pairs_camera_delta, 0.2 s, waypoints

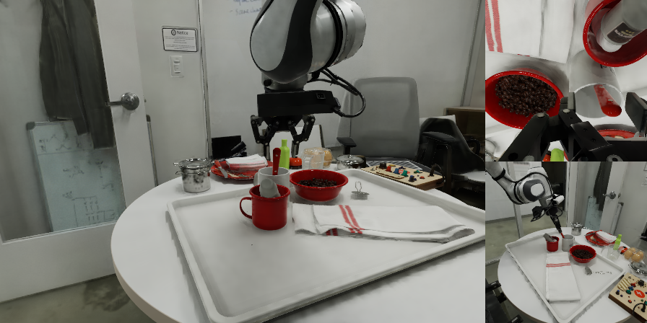R 87 -19 636, 4 82 58, -100 5 1, 52. Camera 310, -3 -97 -26

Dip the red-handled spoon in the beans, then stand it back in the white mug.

position x=-9 y=+2 z=+8 rotation rx=+0.9 ry=-0.7 rz=+0.6 grip=-39
